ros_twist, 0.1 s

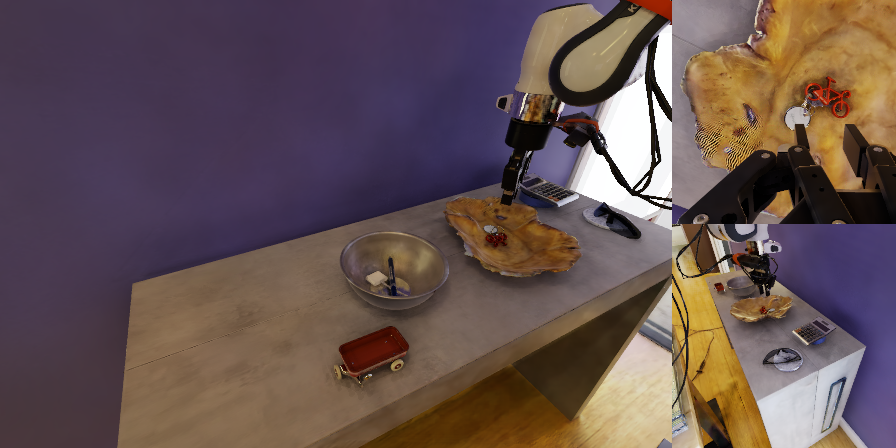R 502 122 120, 0 1 -100, -36 93 1, 32. Camera 142 766 458, 74 -42 -53, -51 -86 -2

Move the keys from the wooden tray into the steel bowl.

twist: {linear: {x: 0.000, y: 0.000, z: 0.000}, angular: {x: 0.00, y: 0.00, z: 0.00}}
gripper: {position: 0.032}
